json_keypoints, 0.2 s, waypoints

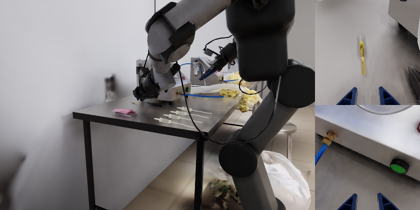R 284 -299 124, 66 35 -67, 47 -89 0, 20. L 501 -12 38, 69 -50 -53, -58 -81 1, 21. Camera -117 952 265, 47 -86 -22, -88 -48 0
{"right": {"points": [205.4, -341.1, 204.2, 274.9, -281.7, 123.9, 293.5, -317.0, 123.8]}, "left": {"points": [418.1, 47.3, 101.6, 488.9, -28.9, 38.3, 512.6, 4.4, 37.9]}}

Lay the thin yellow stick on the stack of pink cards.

{"right": {"points": [205.4, -341.1, 204.1, 274.8, -281.6, 123.8, 293.5, -317.1, 123.7]}, "left": {"points": [429.8, 51.8, 100.7, 498.5, -25.7, 36.6, 523.0, 6.8, 36.6]}}
